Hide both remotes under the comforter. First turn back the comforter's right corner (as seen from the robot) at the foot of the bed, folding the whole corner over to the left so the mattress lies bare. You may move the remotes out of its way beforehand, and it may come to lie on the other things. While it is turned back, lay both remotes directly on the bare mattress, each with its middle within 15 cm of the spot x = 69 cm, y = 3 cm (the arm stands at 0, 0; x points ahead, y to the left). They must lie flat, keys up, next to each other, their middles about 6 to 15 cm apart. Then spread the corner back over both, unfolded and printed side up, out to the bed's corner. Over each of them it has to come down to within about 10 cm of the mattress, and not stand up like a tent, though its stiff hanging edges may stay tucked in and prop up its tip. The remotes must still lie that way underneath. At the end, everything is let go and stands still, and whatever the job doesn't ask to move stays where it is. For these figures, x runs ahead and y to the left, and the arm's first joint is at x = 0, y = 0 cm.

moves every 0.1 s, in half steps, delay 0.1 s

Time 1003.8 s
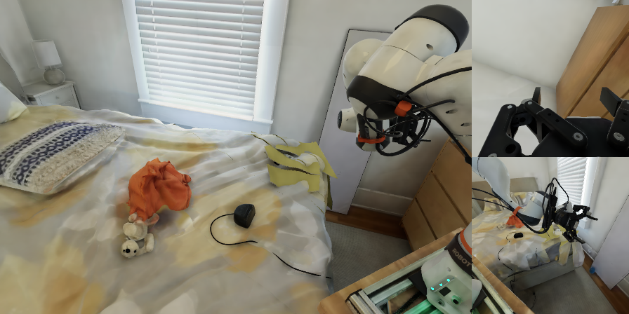C534 R685602454599509491488592463088e578527371

R372610502495514579500e519460488
R362604509497510578500e519464488
R352592517497504578500e519466488
R345582524500500575500e519468488
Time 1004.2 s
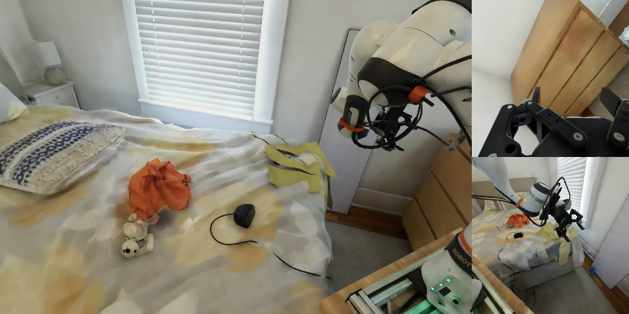C534 R669617456587547484451577460088e582520369

R341570529501496573500e517470489
R339558532504494571500e517472489
R338546535505492568500e515476490
R340534539507492564500e515478490
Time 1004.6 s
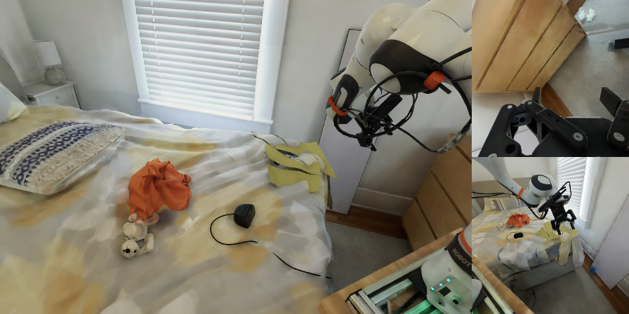C534 R648624462563576488427553457088e586514368

R343524539509490560500e514480492
R348516541510490557500e511482491
R356510538512490554500e509486492
R364504535512490549500e507488493
